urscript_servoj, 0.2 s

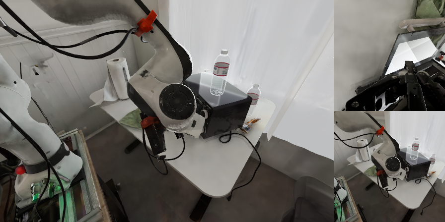R joints -5 9 -29 -140 60 129 -65, 447 -155 152, 33 53 -78, 15 79 60, 0. Camera 200 -502 567, 42 66 -62, 81 -58 -7
servoj([-0.0925, 0.1527, -0.4981, -2.4376, 1.0472, 2.2429, -1.1267])
rq_move(254)

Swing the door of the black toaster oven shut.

servoj([-0.1526, 0.3892, -0.4686, -2.3021, 1.1500, 2.1058, -1.2165])
